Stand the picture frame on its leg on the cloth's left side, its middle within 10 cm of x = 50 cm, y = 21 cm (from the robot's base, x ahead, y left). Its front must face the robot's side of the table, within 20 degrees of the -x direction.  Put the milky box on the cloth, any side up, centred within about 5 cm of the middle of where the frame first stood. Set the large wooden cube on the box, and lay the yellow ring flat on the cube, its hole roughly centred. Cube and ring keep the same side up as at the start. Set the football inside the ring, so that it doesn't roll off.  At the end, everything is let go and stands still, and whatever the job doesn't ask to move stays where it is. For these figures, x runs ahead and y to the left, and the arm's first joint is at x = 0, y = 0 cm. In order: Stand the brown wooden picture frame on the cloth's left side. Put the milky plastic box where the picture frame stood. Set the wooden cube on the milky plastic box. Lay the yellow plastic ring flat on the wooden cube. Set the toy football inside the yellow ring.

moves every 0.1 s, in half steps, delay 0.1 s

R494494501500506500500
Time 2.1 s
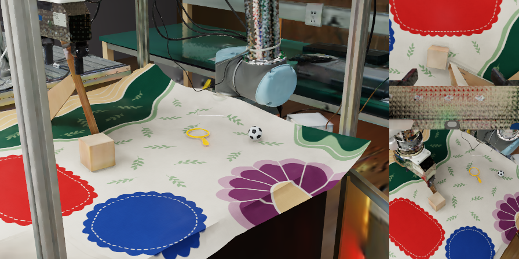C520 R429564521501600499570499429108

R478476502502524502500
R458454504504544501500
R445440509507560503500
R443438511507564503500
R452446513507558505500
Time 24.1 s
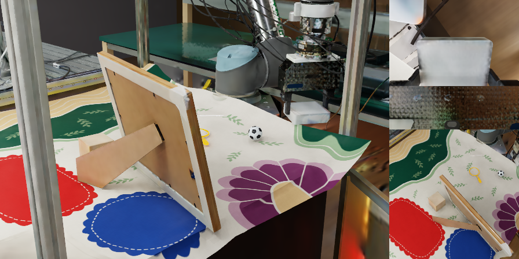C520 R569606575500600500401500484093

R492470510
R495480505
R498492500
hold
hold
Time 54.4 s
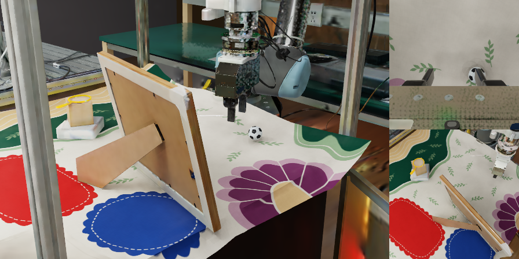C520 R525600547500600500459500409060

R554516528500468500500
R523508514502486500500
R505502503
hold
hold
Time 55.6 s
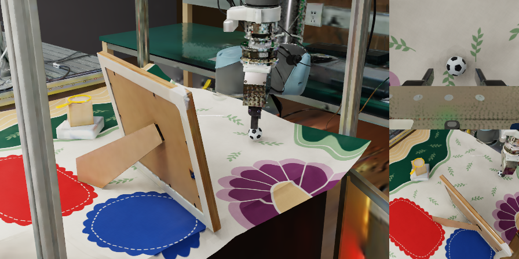C520 R535607552500600500477500403060

R498526500
R498518500
R498516500
R500516500
R500516500
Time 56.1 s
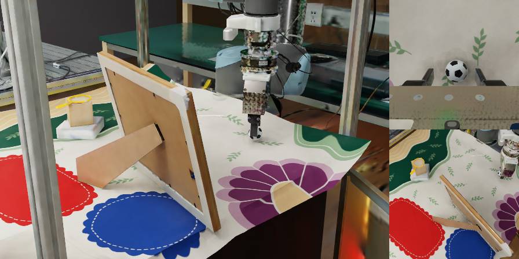C520 R534611552500600500477500403060

R500512500
R500508502
R500506502500500500460
R500502502500500500460
R500502500498500500460
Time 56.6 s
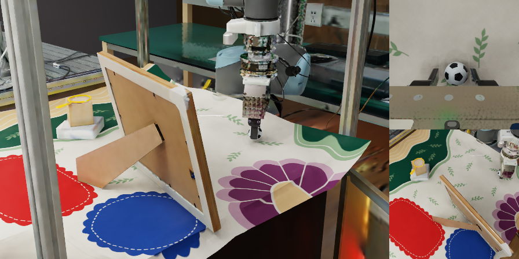C520 R534613552500600501477500403039

R500500500500500500467
R500502500500500500467
R500500500500500500467
R500492500
R500484500
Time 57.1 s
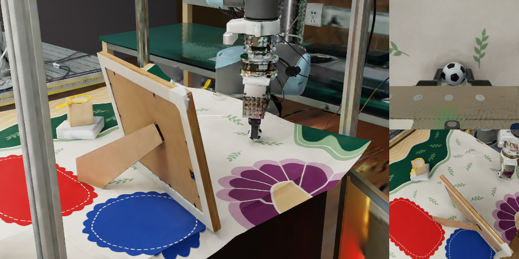C520 R534613552500600500477500403033

R500474500
R500470500
R500468500
R500480500
R500490498
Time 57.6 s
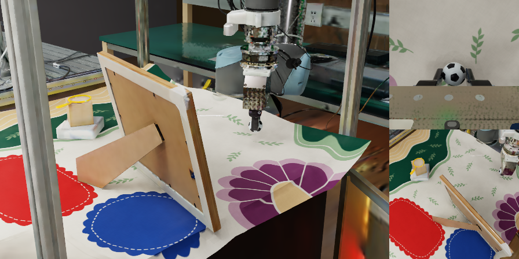C520 R534608552500600500477500403033

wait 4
R493498495
R470490483
R437478467
R400464454
R366458450
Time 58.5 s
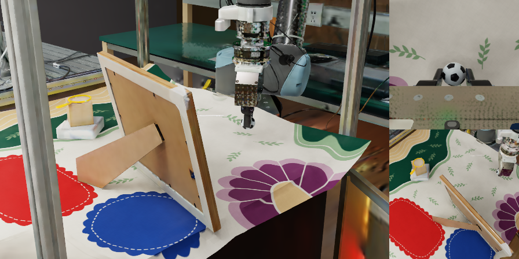C520 R530605549500600500477500403033

R334452453
R306452466
R282452487
R269454516
R264458543
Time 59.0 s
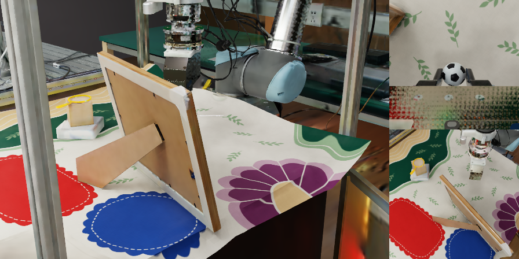C520 R491595540500600500477500403033

R273464570
R289470589
R318476600
R350482598
R390488582
